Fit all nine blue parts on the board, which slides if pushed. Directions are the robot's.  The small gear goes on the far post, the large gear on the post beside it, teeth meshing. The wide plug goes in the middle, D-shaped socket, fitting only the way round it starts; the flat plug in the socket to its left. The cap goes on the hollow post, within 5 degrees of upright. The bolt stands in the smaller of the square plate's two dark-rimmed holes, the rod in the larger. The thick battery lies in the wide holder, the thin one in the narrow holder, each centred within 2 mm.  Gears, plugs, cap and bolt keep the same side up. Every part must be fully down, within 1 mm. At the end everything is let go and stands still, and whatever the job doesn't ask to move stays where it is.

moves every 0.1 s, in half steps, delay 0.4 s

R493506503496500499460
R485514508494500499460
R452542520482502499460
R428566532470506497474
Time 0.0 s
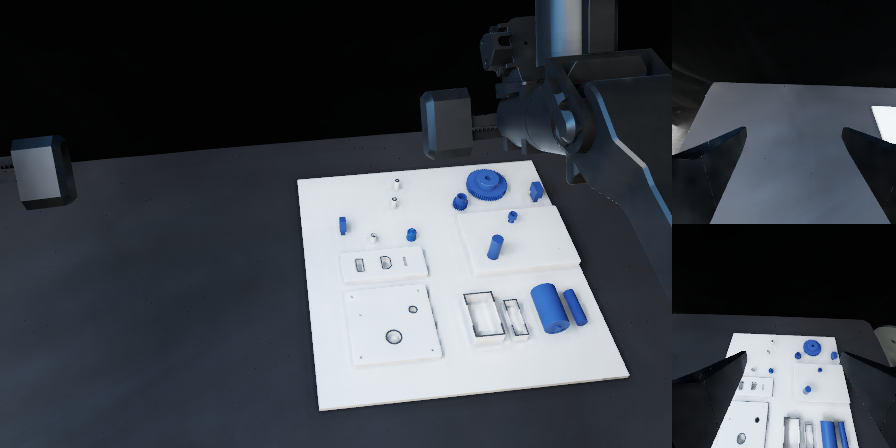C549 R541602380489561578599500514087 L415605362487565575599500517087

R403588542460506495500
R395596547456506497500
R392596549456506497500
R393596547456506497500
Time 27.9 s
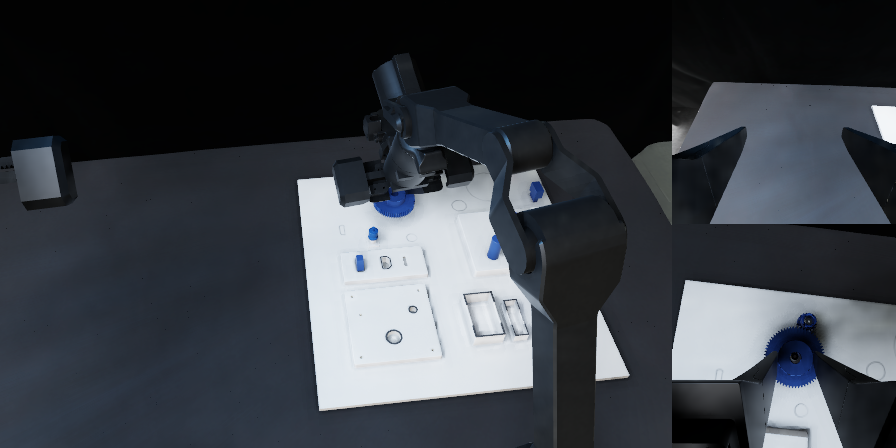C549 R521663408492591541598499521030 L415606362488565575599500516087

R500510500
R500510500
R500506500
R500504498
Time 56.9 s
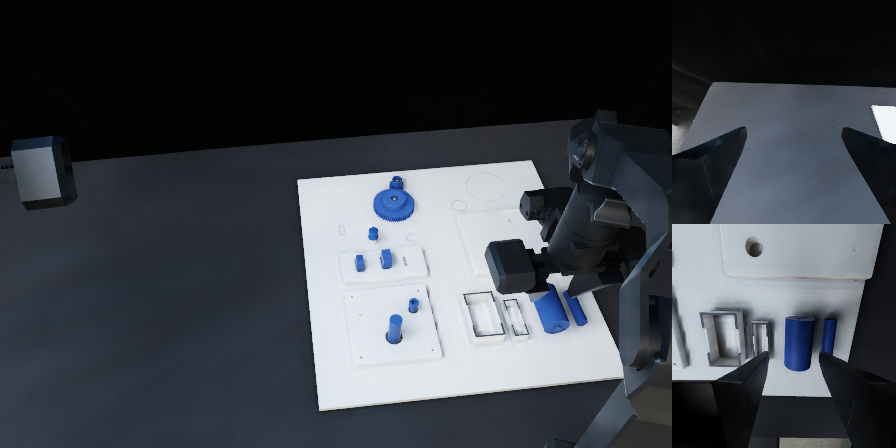C549 R568659360499600505599501511047 L415606362488565575599500516087

hold
R500504502
R500510502
R500518500
R498524500
R500522500
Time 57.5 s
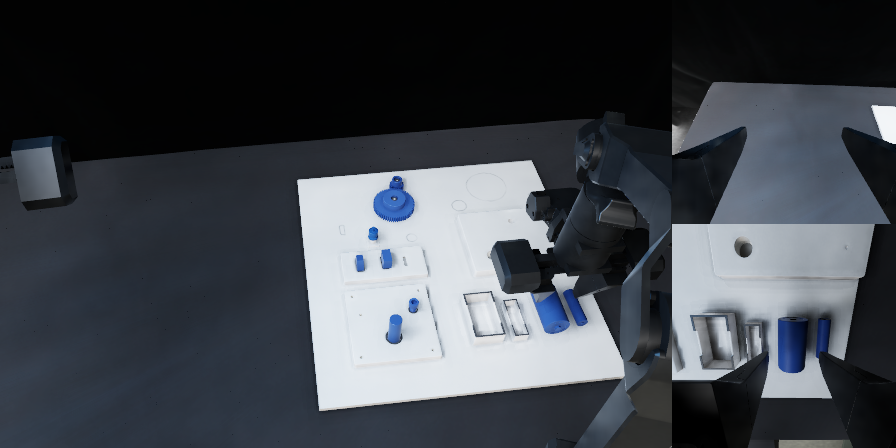C549 R569659360499600505599501510047 L415606362488565575599500516087

R500520500
R500514500
R500508500
R500502500500500500478
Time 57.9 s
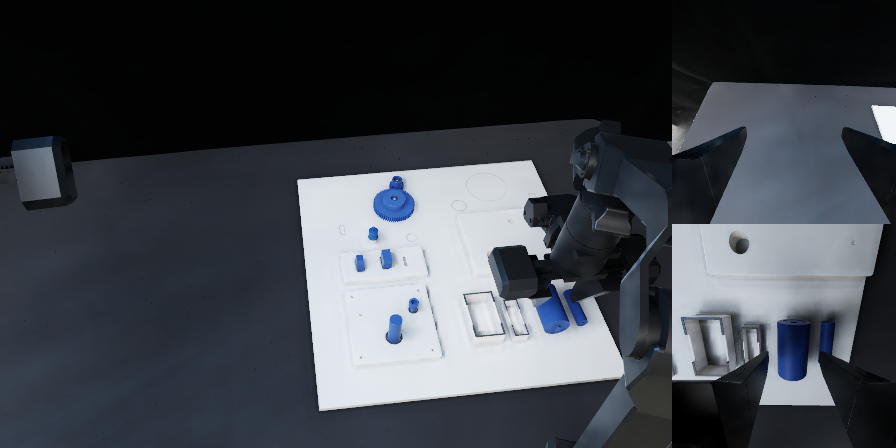C549 R568663360499600505599500511047 L415606362488565575599500516087

R500502500500500500478
R500502500500500500491
hold
hold
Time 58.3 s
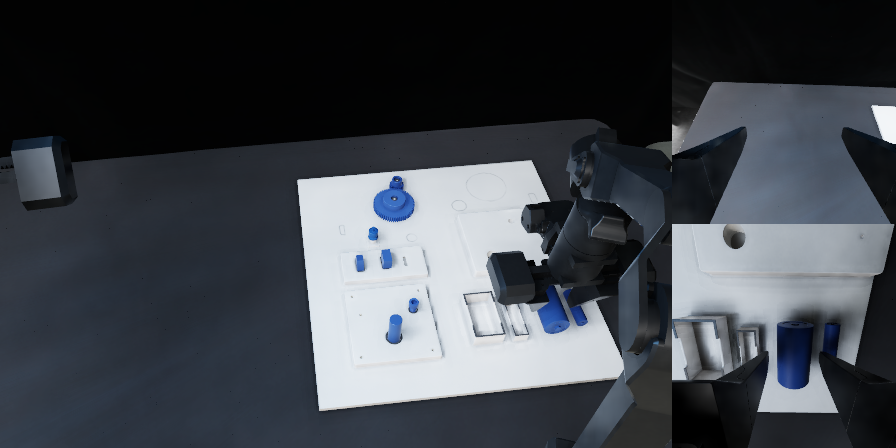C549 R568665360499600505599500511040 L415606362488565575599500516087

hold
R500500500500500500506
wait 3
R500492500
R500486500
R480464499
R462446498
R428456494
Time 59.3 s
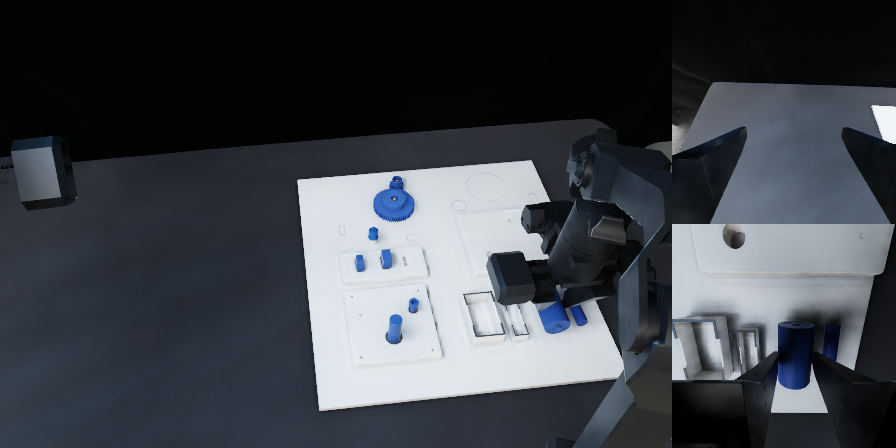C549 R568665360499600505599500511029 L415606362488565575599500516087

R404478490
R408500490
R430514492
R466514494
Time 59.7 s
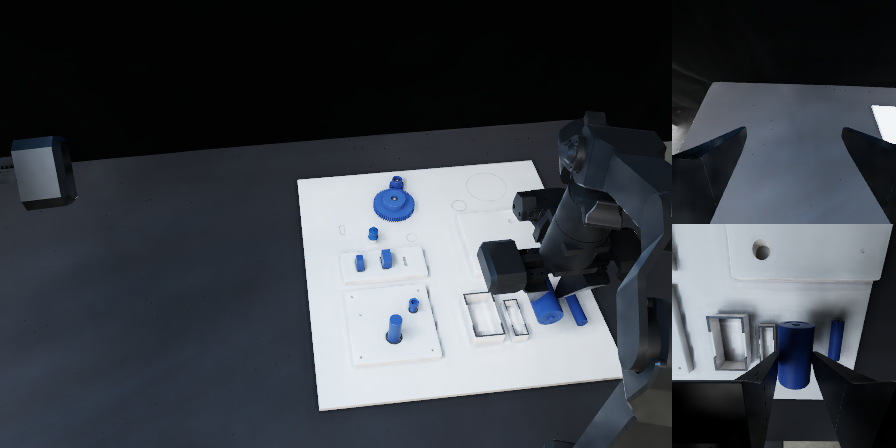C549 R563658359499600505599501511029 L415606362488565575599500516087

R486508498
hold
hold
hold
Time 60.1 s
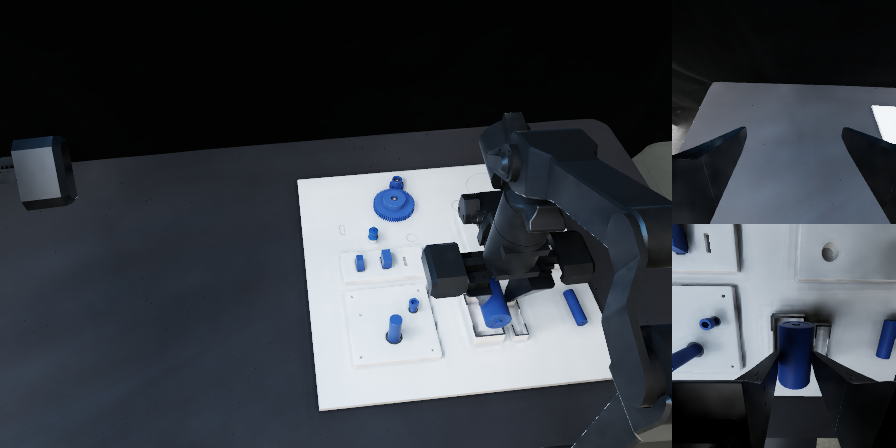C549 R547658358499600505599500511029 L415606362488565575599500516087

hold
R500502502
R500506502
R500508500
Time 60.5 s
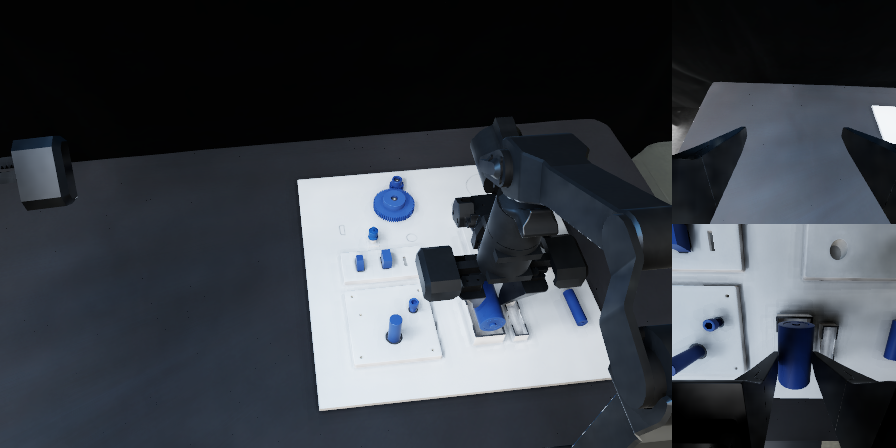C549 R546659358499600505599500511029 L415606362488565575599500516087

R500510500
R500510500
R498510500
R498504498
R500504498
R500508500
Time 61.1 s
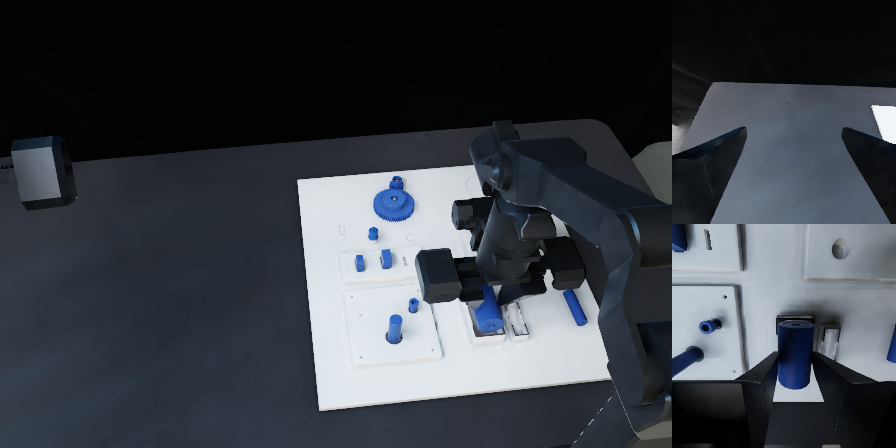C549 R546661358499600506599500511029 L415606362488565575599500516087

R500510500
R500510500
R500506500
R498506500
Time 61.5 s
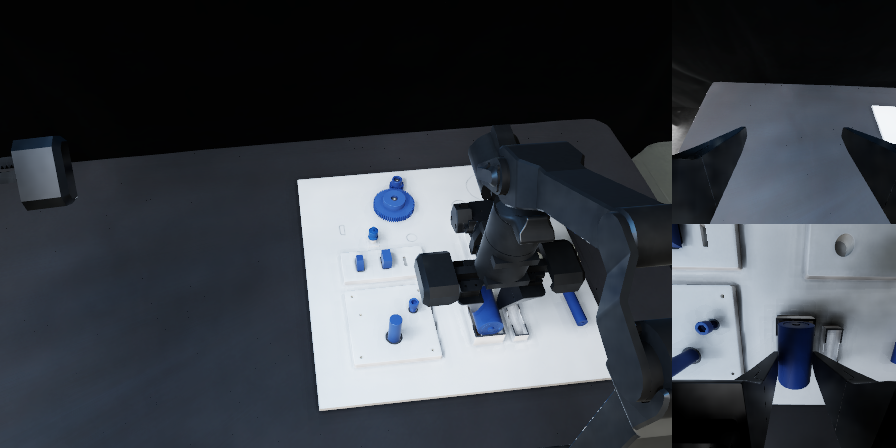C549 R546662358499600506599500511029 L415606362488565575599500516087

R500508500
R500510500
R500510500
R498504500
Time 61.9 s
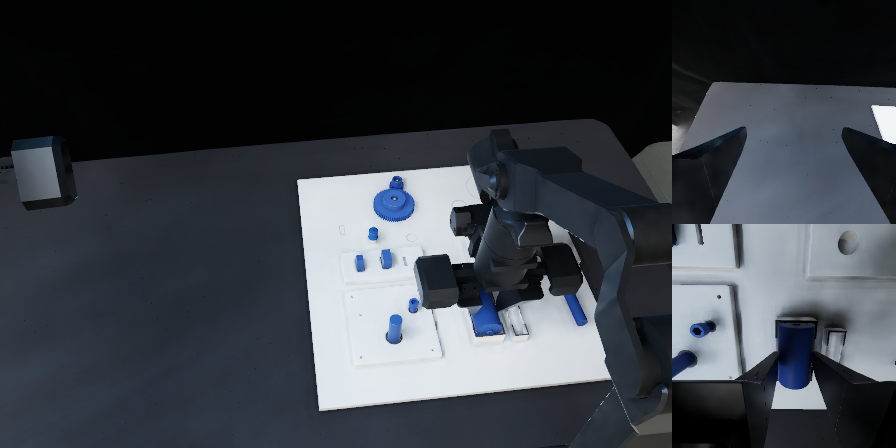C549 R546664358499600506599500511029 L415606362488565575599500516087

hold
hold
hold
hold
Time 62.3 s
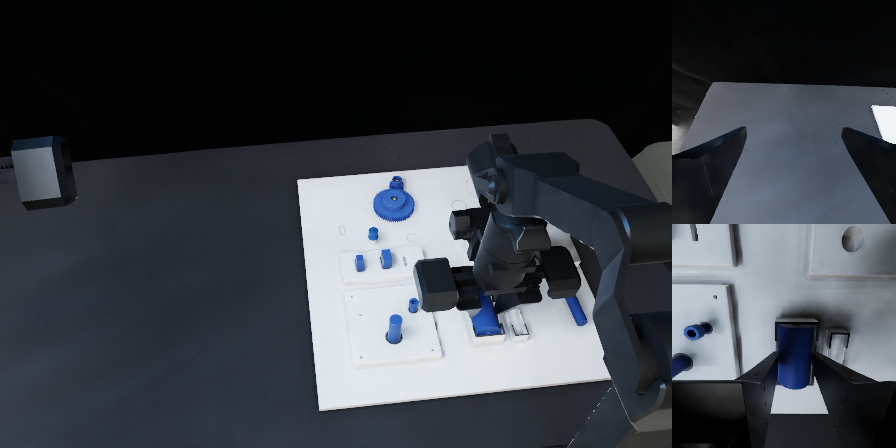C549 R546665358499600506599500511029 L415606362488565575599500516087

R500502498500500500515
R500500500500500500515
R500494500500500500509
R500486502
R502466500
R502450500
R522458504
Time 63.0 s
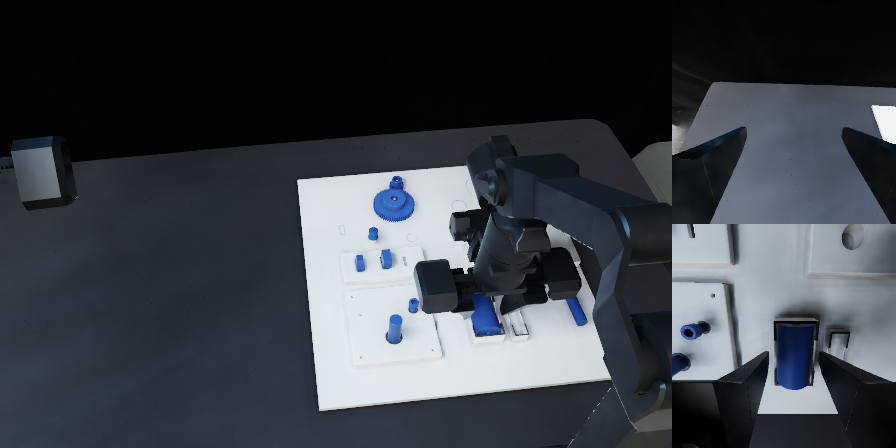C549 R546665358500600506599500511045 L415606362488565575599500516087

R540474505
R573490510500498500484
R597498515500496498484
R609512517
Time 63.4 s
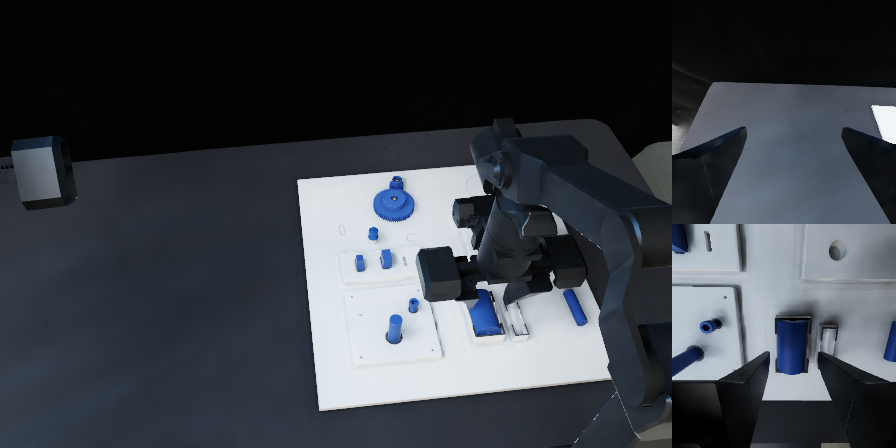C549 R547659358499600506599500510044 L415606362488565575599500516087

R607520516
R581528512500498500500
R556530507
R526522504
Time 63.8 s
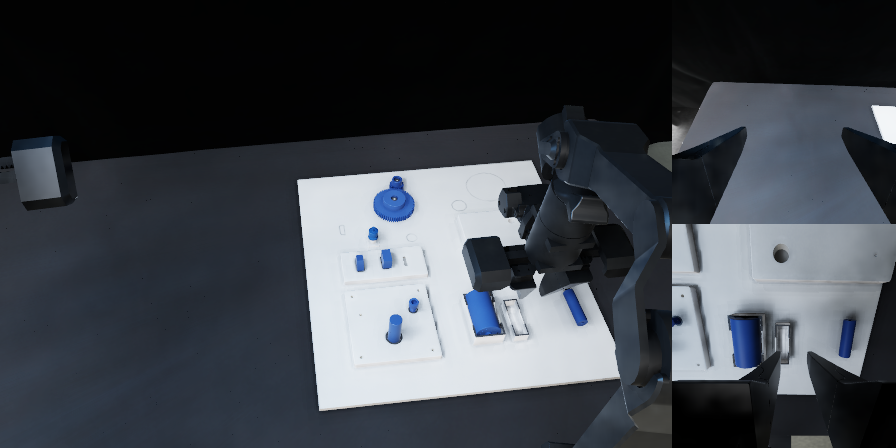C549 R563657360499600505599500512027 L415606362488565575599500516087

R508512501
hold
hold
hold
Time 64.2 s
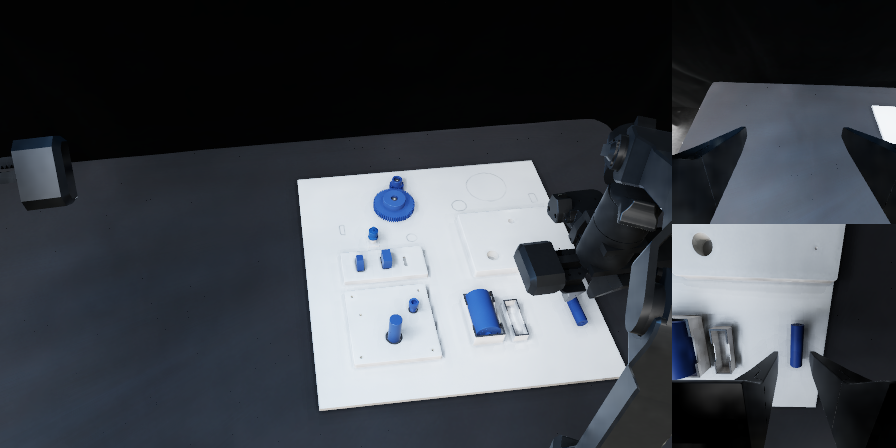C549 R577663362499600505599500512029 L415606362488565575599500516087

hold
R500504500
R500506502
R500512502
R500516502
R500516502
R500514502
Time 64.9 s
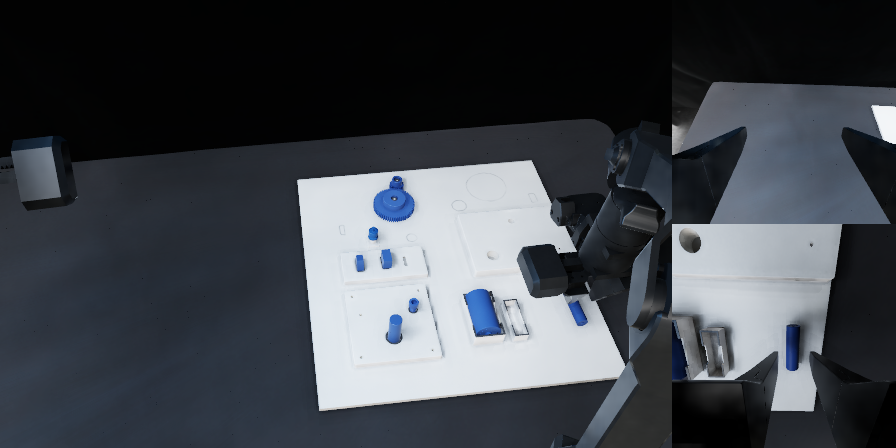C549 R578664362499600505599500512029 L415606362488565575599500516087

R500508500
R502504500
R500502498500498500479
R500502498500498500479
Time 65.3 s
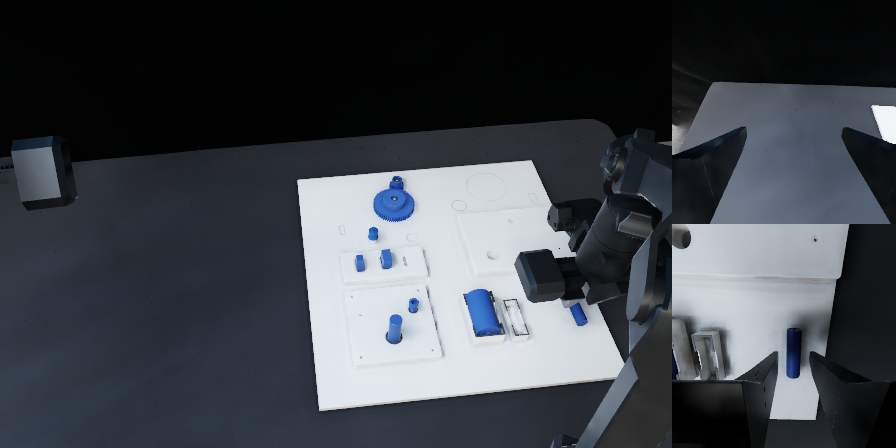C549 R578667362499600505599500513029 L415606362488565575599500516087

R500502500500500500493
hold
hold
hold
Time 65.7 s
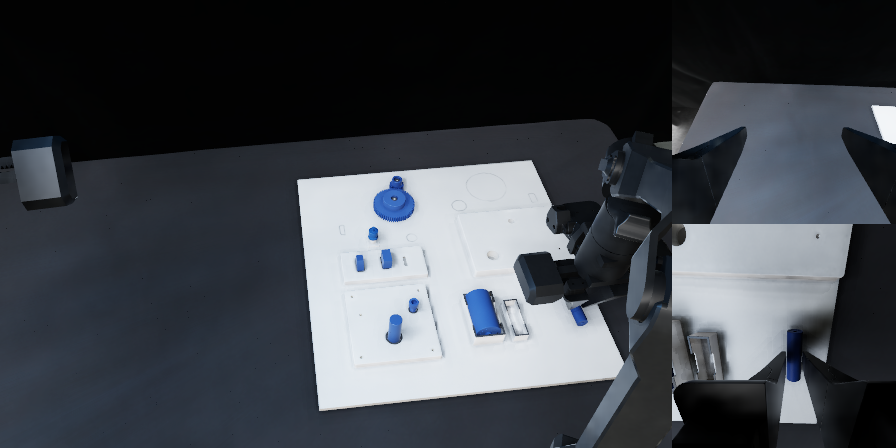C549 R578668362499600505599500513013 L415606362488565575599500516087

hold
R500490500
R500482500
R482472497
R463468492
R430480484502502500500
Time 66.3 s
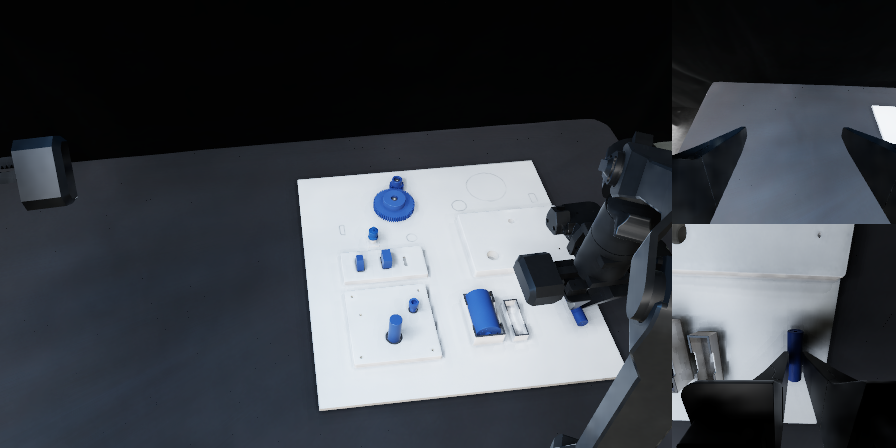C549 R578668362499600505599500513010 L415606362488565575599500516087

R406496478504504503500
R414506479
R436508485504502501500
R469506493
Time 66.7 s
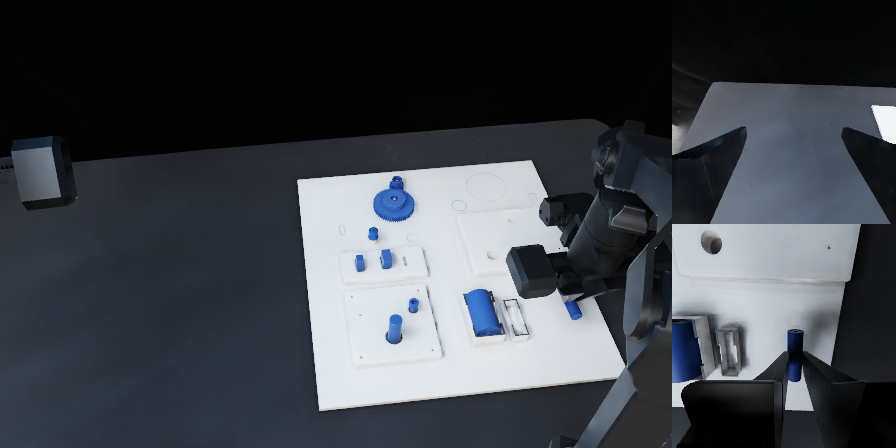C549 R572663361499600506599500513010 L415606362488565575599500516087

R489504496
hold
hold
hold
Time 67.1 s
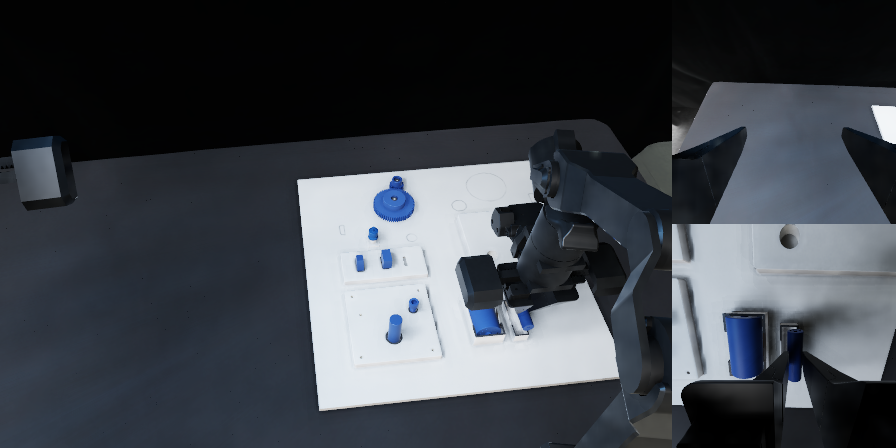C549 R557664358498600508599501511010 L415606362488565575599500516087

hold
R502502500502502500500
R502504502504504499500
R500508500
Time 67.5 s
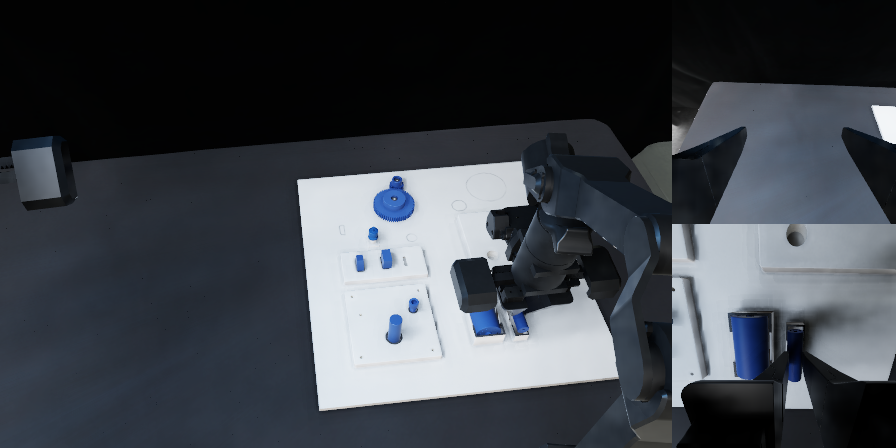C549 R557664357498600508599501511010 L415606362488565575599500516087

R500508500
R500508502
R500510500
R500512500
R500512500
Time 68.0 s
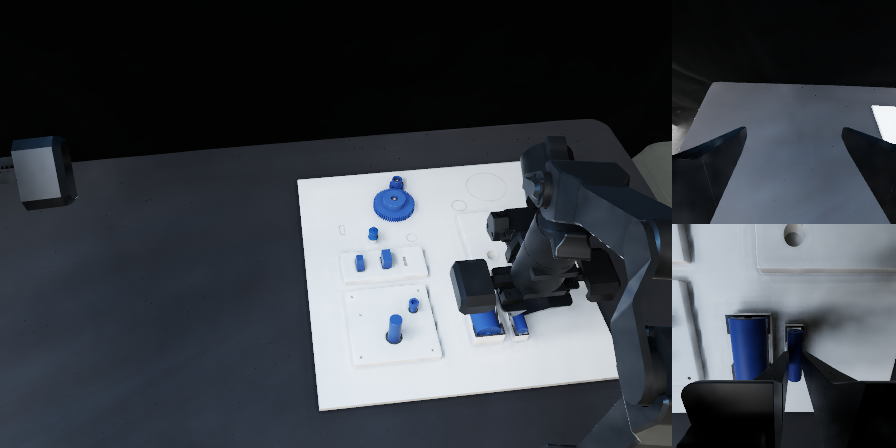C549 R557665357499599510600500509010 L415606362488565575599500516087

R502506500
hold
hold
hold
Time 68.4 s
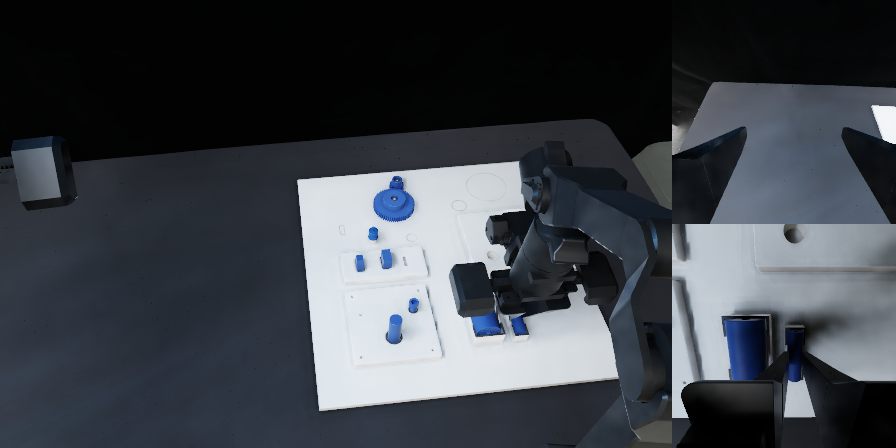C549 R557667358499599510600500509010 L415606362488565575599500516087

hold
R500500500500500500511
R500500500500500500511
R500494500500500500507
R500488500
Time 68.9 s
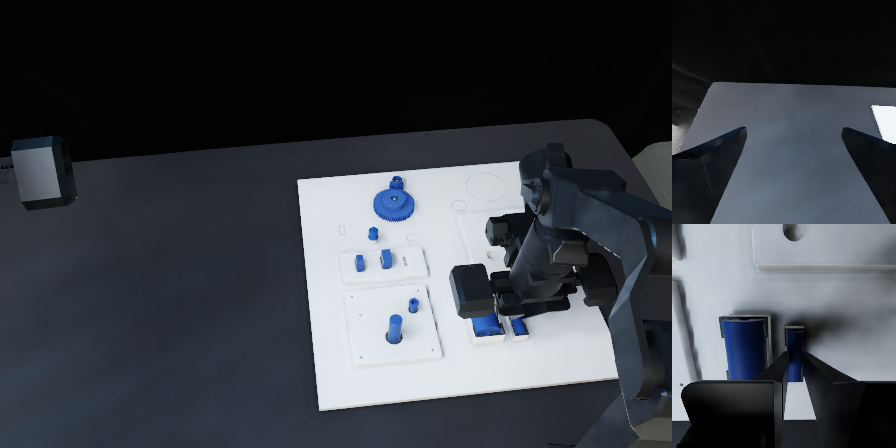C549 R557667358499599510600500509010 L415606362488565575599500516087

R497462504502500500500
R495438505506500501500
R484416520520498503500
R477408530532498505500
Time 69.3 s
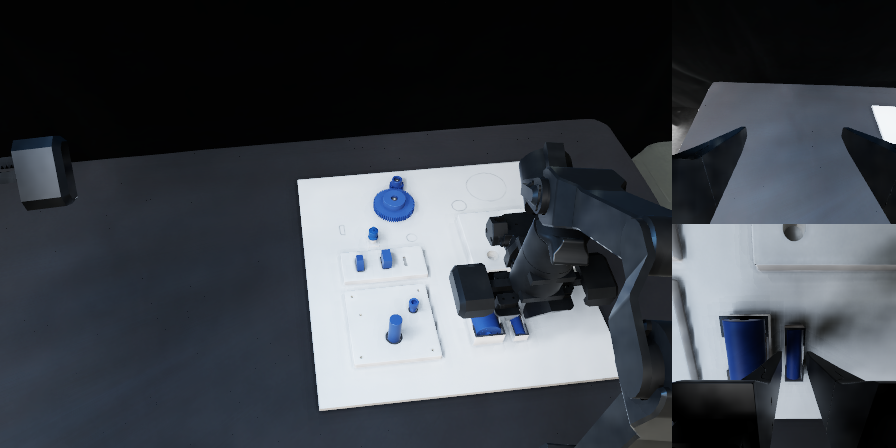C549 R557667358499599510600500509022 L415606362488565575599500516087

R469404541544498505518
R466404547550498506518
R463404549552496507508
R463404549552496507500
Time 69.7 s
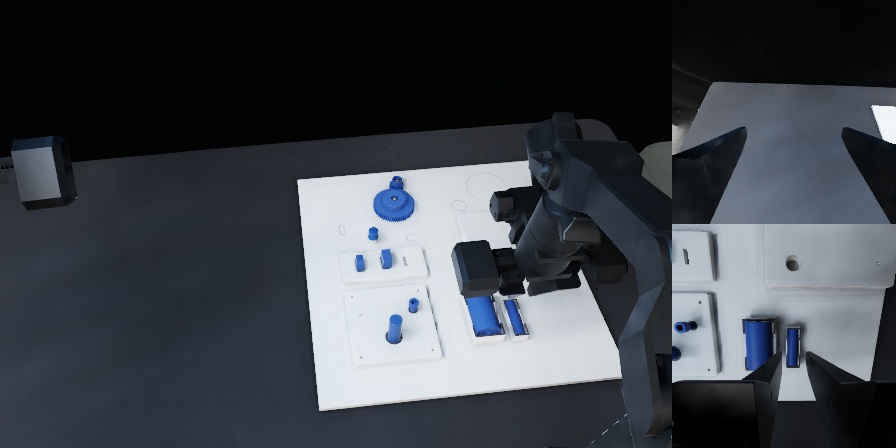C549 R555654360498598518599500510022 L415606362488565575599500516087

R463402549552498507500
R463400549551498509500
R469402539541498507500
R475402530534498506500
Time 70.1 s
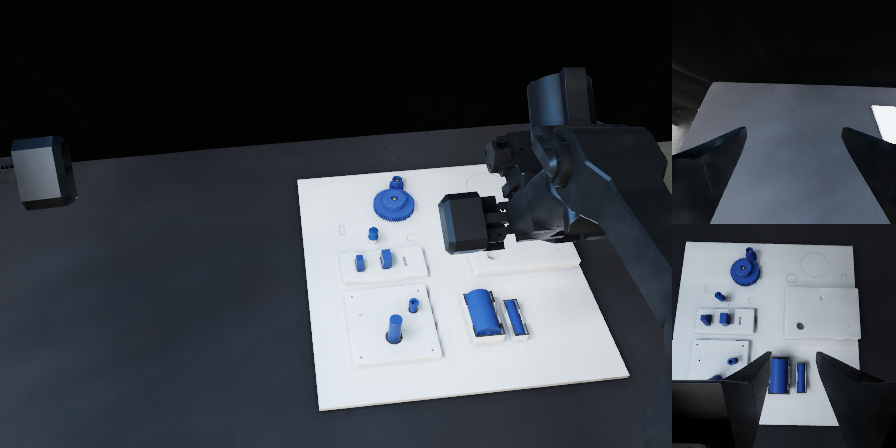C549 R549635369494587550599500512041 L415606362488565575599500516087

R485412518520498503500
R495420507510500500500
R500448502
R500474500
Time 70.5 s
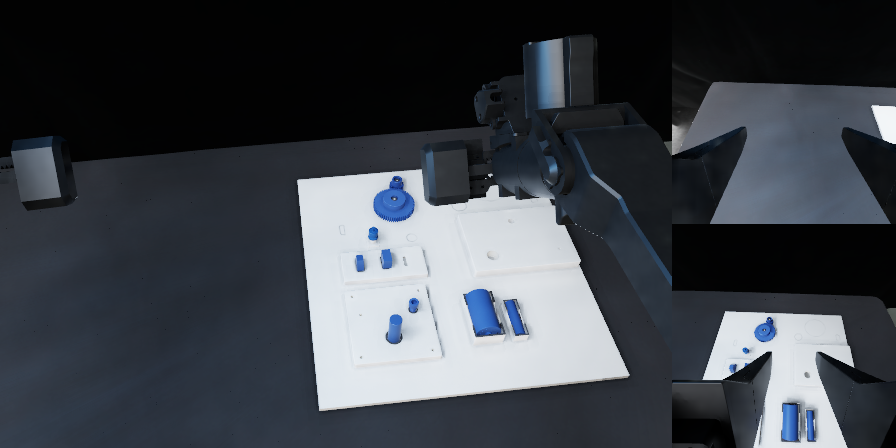C549 R542616378489567574599501514040 L415606362488565575599500516087

R500494500
hold
hold
hold
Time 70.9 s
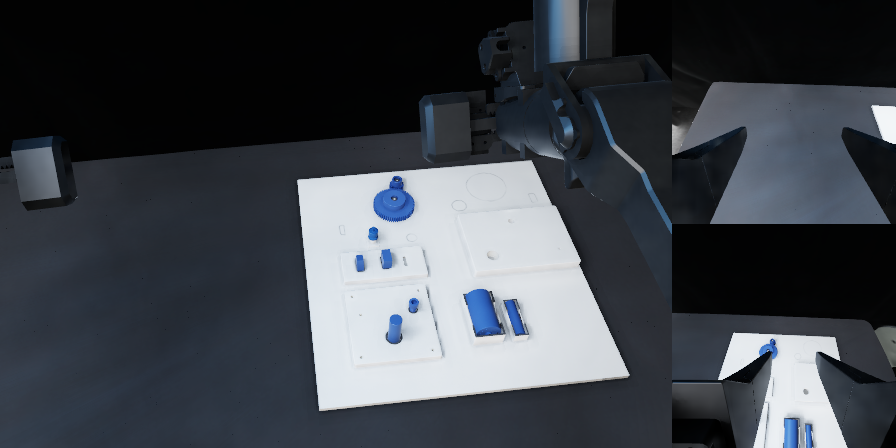C549 R541603380489561578599500514040 L415606362488565575599500516087

hold
hold
hold
hold
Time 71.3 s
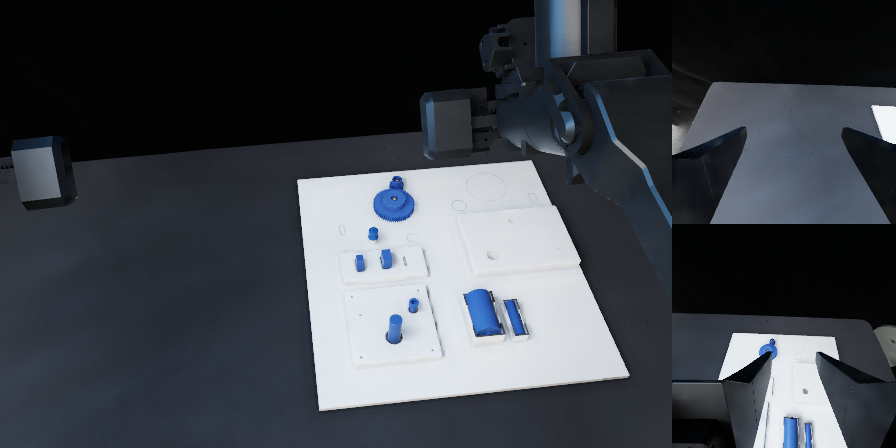C549 R541602380489561578599500514040 L415606362488565575599500516087

hold
hold
hold
hold
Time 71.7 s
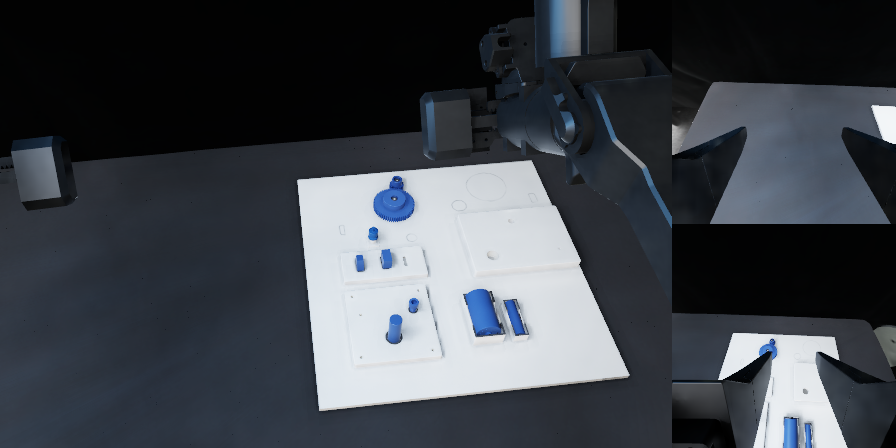C549 R541602380489561578599500514040 L415606362488565575599500516087

hold
hold
hold
hold
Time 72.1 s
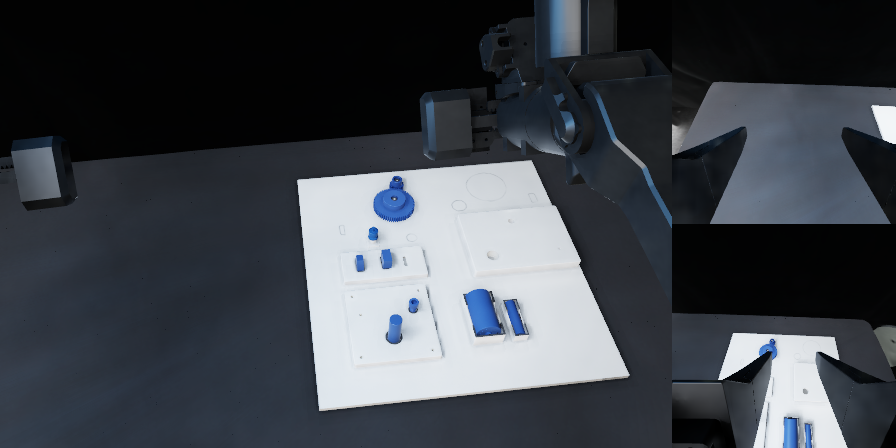C549 R541602380489561578599500514040 L415606362488565575599500516087

done
